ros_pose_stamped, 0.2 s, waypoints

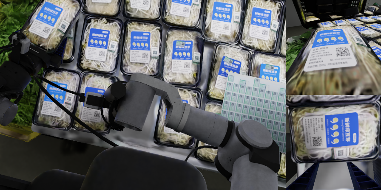R 267 99 59, -1 32 -95, 100 3 0, 66. L 448 341 99, 93 -27 -26, -28 -96 0, 103. Camera 143 -12 1122, 17 4 -98, 21 -98 0
right_pose: {position: {x: 0.2667, y: 0.0986, z: 0.0592}, orientation: {x: -0.687, y: -0.709, z: -0.113, w: 0.114}}
right_gripper: {position: 0.0659}
left_pose: {position: {x: 0.4478, y: 0.3413, z: 0.0988}, orientation: {x: 0.784, y: -0.112, z: 0.604, w: 0.086}}
left_gripper: {position: 0.1027}

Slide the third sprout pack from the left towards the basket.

right_pose: {position: {x: 0.2672, y: 0.1054, z: 0.0591}, orientation: {x: -0.687, y: -0.709, z: -0.114, w: 0.114}}
right_gripper: {position: 0.0658}
left_pose: {position: {x: 0.4479, y: 0.3412, z: 0.0987}, orientation: {x: 0.784, y: -0.112, z: 0.604, w: 0.085}}
left_gripper: {position: 0.1034}
